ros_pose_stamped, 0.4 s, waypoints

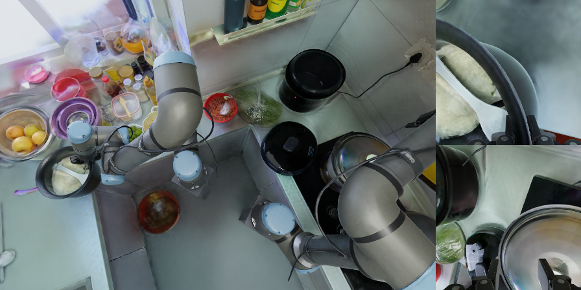R 489 -465 375, 13 40 -91, -28 -86 -42, 43. L -200 630 121, -27 28 -92, 76 -52 -38, 16. Camera -116 -6 1060, 29 17 -94, 50 -87 0
right_pose: {position: {x: 0.4892, y: -0.4645, z: 0.3745}, orientation: {x: -0.965, y: 0.153, z: -0.034, w: 0.211}}
right_gripper: {position: 0.0430}
left_pose: {position: {x: -0.1996, y: 0.6295, z: 0.1212}, orientation: {x: -0.869, y: -0.452, z: 0.057, w: 0.191}}
left_gripper: {position: 0.0163}

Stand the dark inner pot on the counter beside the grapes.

right_pose: {position: {x: 0.4893, y: -0.4645, z: 0.3746}, orientation: {x: -0.965, y: 0.153, z: -0.034, w: 0.212}}
right_gripper: {position: 0.0432}
left_pose: {position: {x: -0.1994, y: 0.6294, z: 0.1180}, orientation: {x: -0.870, y: -0.452, z: 0.056, w: 0.191}}
left_gripper: {position: 0.0000}
